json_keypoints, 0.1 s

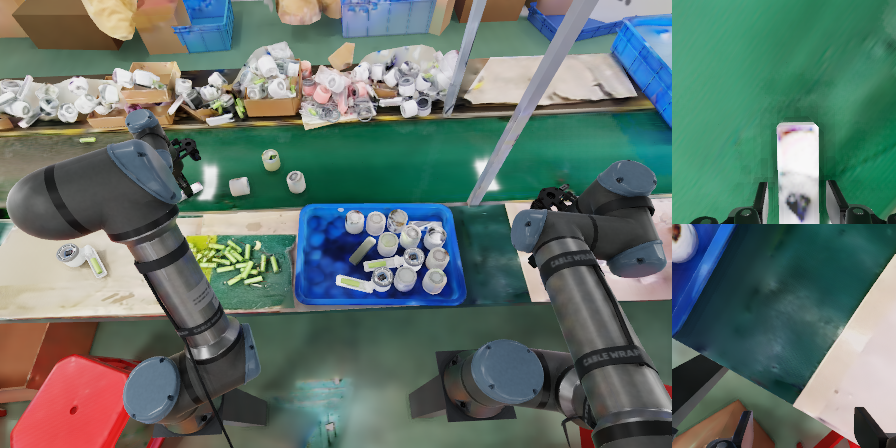R 260 -532 173, 0 0 -100, 51 -86 0, 71. L 640 471 15, 0 -1 -100, -80 -60 0, 44. Camera -98 -22 975, 51 -1 -86, -5 -100 -2
{"right": {"points": [259.5, -531.9, 292.7, 236.6, -492.4, 172.8, 282.5, -570.7, 172.6]}, "left": {"points": [639.3, 471.2, 135.1, 614.0, 451.5, 15.1, 665.0, 489.7, 15.0]}}

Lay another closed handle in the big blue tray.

{"right": {"points": [259.5, -531.9, 292.7, 236.6, -492.3, 172.8, 282.6, -570.8, 172.6]}, "left": {"points": [639.2, 470.6, 130.3, 613.8, 450.7, 10.4, 664.7, 488.9, 10.2]}}
